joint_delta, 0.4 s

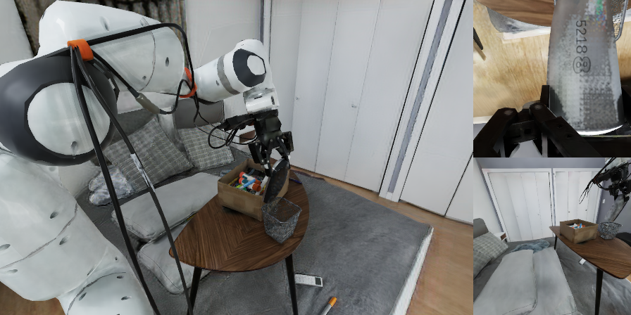R joints -15 -14 14 -114 -19 94 112, 462 -89 259, -13 -37 -92, 95 -31 0, 65. Camera -73 -339 590, 72 53 -44, 58 -81 -3

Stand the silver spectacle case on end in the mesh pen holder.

R504570549561393437561461
